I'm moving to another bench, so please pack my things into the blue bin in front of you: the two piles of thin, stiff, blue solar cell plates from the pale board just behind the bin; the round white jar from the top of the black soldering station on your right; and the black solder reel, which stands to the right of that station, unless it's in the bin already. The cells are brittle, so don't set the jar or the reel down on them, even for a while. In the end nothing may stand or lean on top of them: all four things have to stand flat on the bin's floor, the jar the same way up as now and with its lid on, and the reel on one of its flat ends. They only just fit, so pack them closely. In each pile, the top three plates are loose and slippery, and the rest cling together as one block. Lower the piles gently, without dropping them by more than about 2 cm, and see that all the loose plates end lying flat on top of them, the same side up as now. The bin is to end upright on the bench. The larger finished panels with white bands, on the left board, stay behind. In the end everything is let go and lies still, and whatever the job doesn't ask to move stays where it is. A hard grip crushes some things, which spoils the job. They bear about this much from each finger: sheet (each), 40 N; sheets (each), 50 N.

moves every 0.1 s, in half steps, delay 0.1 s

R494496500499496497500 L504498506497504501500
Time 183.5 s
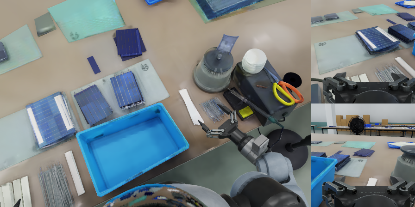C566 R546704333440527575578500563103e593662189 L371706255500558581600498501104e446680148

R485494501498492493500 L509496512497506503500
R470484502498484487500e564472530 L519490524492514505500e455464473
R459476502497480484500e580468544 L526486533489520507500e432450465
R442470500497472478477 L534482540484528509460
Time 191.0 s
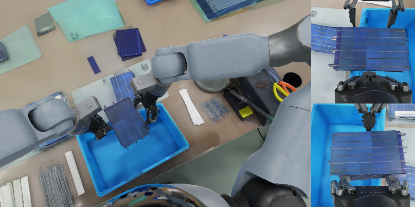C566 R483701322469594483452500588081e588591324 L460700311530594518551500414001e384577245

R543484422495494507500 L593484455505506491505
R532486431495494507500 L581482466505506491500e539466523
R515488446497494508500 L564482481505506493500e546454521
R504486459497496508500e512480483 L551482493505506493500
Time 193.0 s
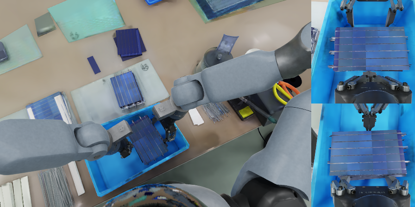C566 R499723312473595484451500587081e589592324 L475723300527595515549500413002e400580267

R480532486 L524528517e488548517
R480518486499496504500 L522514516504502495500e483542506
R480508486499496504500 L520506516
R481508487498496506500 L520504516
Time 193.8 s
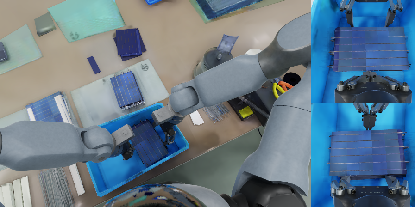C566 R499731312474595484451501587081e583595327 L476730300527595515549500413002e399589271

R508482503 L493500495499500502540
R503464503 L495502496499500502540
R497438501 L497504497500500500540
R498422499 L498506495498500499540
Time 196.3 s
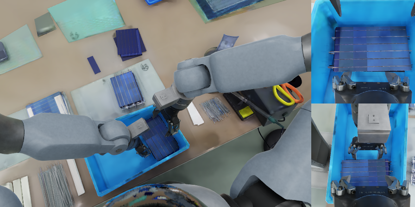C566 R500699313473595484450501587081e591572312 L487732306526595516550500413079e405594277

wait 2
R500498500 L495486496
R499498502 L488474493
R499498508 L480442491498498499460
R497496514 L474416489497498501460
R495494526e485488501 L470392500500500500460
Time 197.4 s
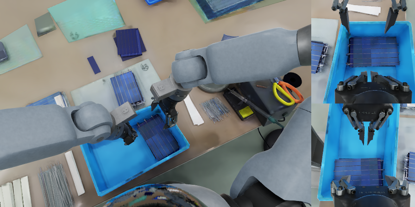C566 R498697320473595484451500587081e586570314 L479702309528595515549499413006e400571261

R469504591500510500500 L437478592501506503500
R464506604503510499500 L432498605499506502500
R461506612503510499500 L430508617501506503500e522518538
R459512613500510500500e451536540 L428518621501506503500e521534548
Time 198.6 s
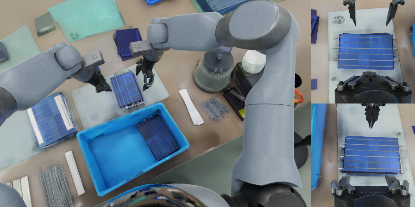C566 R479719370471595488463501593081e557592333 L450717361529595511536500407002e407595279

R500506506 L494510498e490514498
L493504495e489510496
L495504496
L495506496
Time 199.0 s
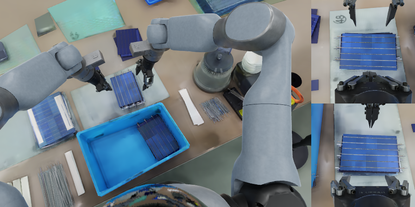C566 R479720371471595488463500593081e556593334 L450718362529595512536501407002e407597280

L496506494
L498506495
L497504497
hold
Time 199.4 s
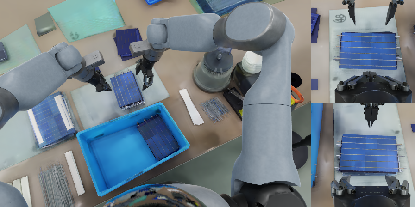C566 R479720371471595489463500593081e556593334 L449719361529595511536500407002e407598280

hold
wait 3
R501510503 L501510498
R505522504500502500500 L501522498
R506542502 L502542501
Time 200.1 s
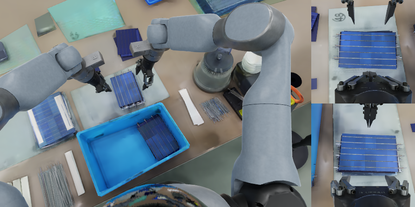C566 R479721372471595489464500593081e555595334 L449720361529595511536500407002e406599280

R504556499 L504554501e492554505
R498550495 L512546502e492554504
R491536495 L519532507
R483514494 L520512514503502499500
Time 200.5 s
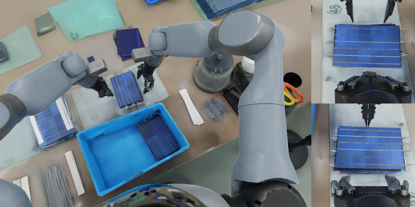C566 R479731371471595489464500593081e553600335 L450730361528595510536500407002e406607281

R480504491 L521502512
R474496489499498502500 L526492510503502497500
R473494482496496505500 L531490507502502494500e491518497
R468492478495496507500 L538488507503504492500e489520496
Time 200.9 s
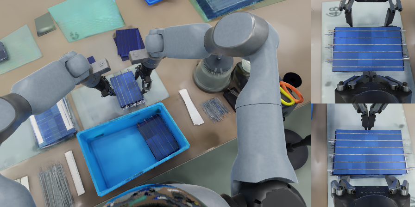C566 R477732371471595489464500593081e552601335 L452731362528595511535500406002e407609282

R463488474495496507500 L549486507503504491500
R462480471495496507500 L550476508503504491500
R460472470495494509500 L551468506503504491500
R459454472496494511500 L550450508504504489500
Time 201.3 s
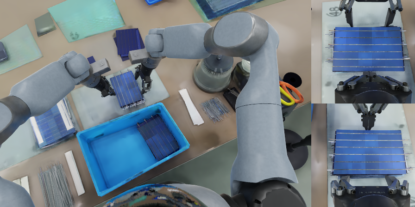C566 R477731371472595489465500593081e552601335 L452731362528595511536500407002e405611281

R461438473496496511500 L550434510504504489500e487484489
R462416471494494511500 L549410505505504487500e481472482
R463402467494494511500 L549396501505506487500
R462398458493494512500e538454484 L546390491507504488500
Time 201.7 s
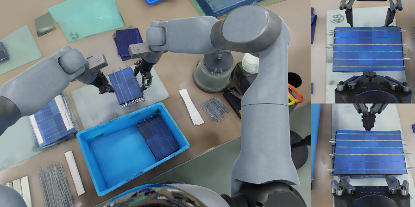C566 R477721371470595489464500593081e556595334 L452720361530595512536500407002e401606277

R467402445493494512500e543456482 L548394479505504487500
R468416429494492511500 L549412458504504489500
R469428416495490509500 L547424447503502491500
R471448398495490509500 L546444425503502491500
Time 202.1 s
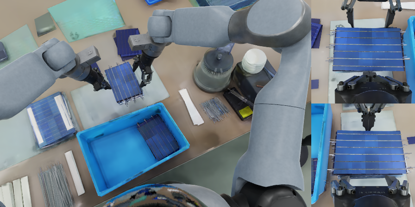C566 R477705365467594487463499593081e564586330 L452704355532594513538500408002e394596269

R473458386495490507500 L547456413505500491500
R476474372494488506500 L548470398503500492500e471450440
R478482368494488506500 L545478393502502494500e479446441
R478488367494488506500 L543482392502502494500
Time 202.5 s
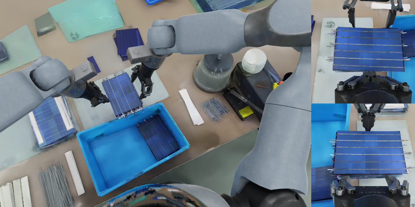C566 R477700348467593486460499591081e570580326 L452700337532593516543501410002e385589256

R478486367496486505500e522496491 L542486392503500492500
R482486368496486505500e518496492 L542486392503500492500e480468437
R482486368494486506500 L539486393502500494500e490460439
R485486373494488506500 L537484399504500495500
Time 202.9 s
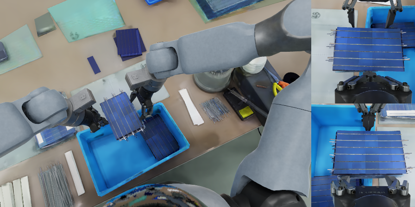C566 R477701327468594485455499589081e575579325 L454700315531594517547500412002e380584242

R486486376495488507500 L534484402503500492500
R485486390496490505500 L533486416503500492500e494474447
R485488407494492504500e479476494 L530486434504500495500e507462462
R485486431496492505500e475470493 L528484459506502496500
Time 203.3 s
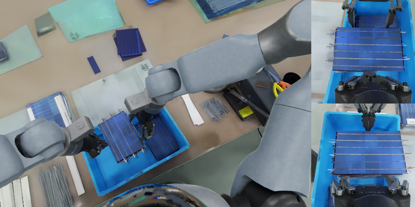C566 R478701308469594483451500587081e575578324 L454701296530594517550500414002e377580230

R487488448496492505500 L530484477505502493500
R485488465495494507500 L527484495505502493500e512476496
R482488474495496507500 L523484506506502494500e514476503
R482488481497498508500e492492497 L523484513506502494500
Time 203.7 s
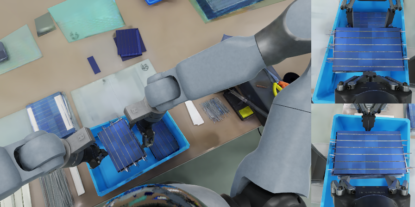C566 R478701303470594482449500586081e572575323 L455701289530594517551499414002e378577227

R482488481496496505500e492490497 L523484513505502493500
R483488481496496505500 L524484511505504493500
R482486481497496508500 L523484513506504494500
R482486481497496508500 L522484515506502494500
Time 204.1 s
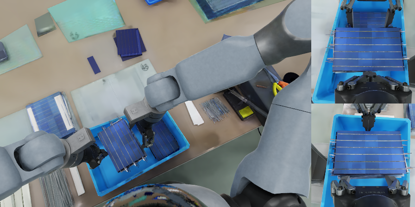C566 R478701302470594482449500586081e572574323 L455701289530594517551499414002e378576227

R482488481496496505500 L523484513506502494500
R482488481496496505500 L523484513506502494500
R482486481495498507500 L523484513506502494500
R482486481495498507500 L523484513506502494500
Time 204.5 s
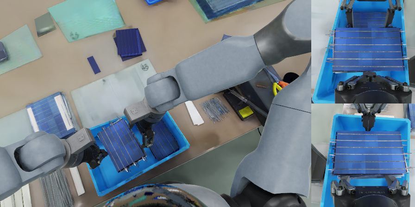C566 R478701303470594482449500586081e572574323 L455701289530594517551500414002e378576227

R482488481495498507500 L523484513505502493500
R482488481496496505500 L523484513505502493500
R482488481496496505500 L523484513505502493500
R482486481495496507500 L523484513506504494500
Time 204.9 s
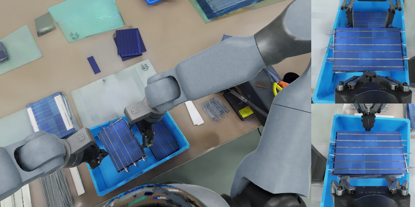C566 R478701303470594482449500586081e572574323 L455701289530594517551499414002e378576227

R482486481495498507500 L523484513506504494500
R482486481497498508500 L523484513506502494500
R482488481498496506500 L523484513505502493500
R484488479496496505500 L524484511505502493500
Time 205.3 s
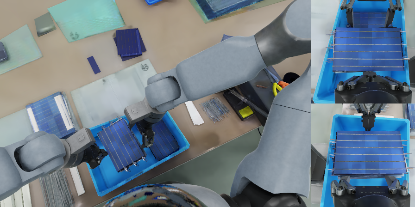C566 R478701303470594482450500586081e572575323 L455701290530594517551500414002e378576228

R482498481496496505500 L523496513505502493500
R482510481496498505500 L521508512506502496500
R480538480499498504500 L519534511506504496500e522490551
R480558480e442522524 L520554509503504497500e526496569
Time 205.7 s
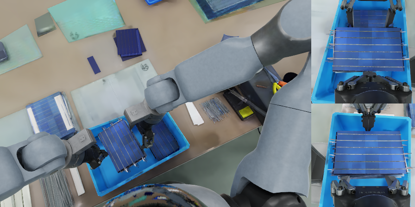C566 R478705303470594483450500587081e569576325 L455704289529594517551500414002e379577231

R480576478497496501500e432534528 L522570510
R482584481 L525580513501502496500
R482570481497498501500 L525566513
R481552482 L524548515503502497500
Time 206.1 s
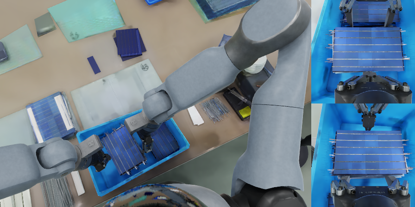C566 R478722302473595484449500586081e559584330 L455721289527595515550499414002e382582245

R480530484 L522526516505502498500e514518537
R483516483 L524512515506502496500
R484510486 L522506516505500493500
R484510486497498503500e478506503 L520506514504500495500
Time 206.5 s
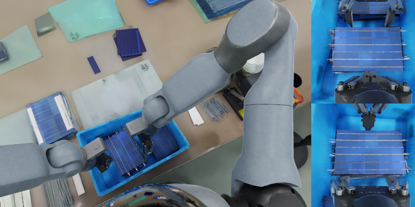C566 R478730302473595484450500586081e555590333 L455729289526595515550500414002e383586252

R489504490e481498499 L513500511
R495498496499498502500 L508496507503502497500
R504498501 L501496503
R511500506500500500500 L494496498502500501500
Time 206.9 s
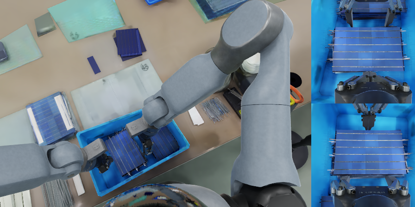C566 R478731302473595484449500586081e553590333 L455731289526595515550500413002e383588252

R511482504 L494498498500500500540e506490502
R506464500 L499500497500500500540
R501438498 L499502502500500500540
R501422496 L501502503500500500540
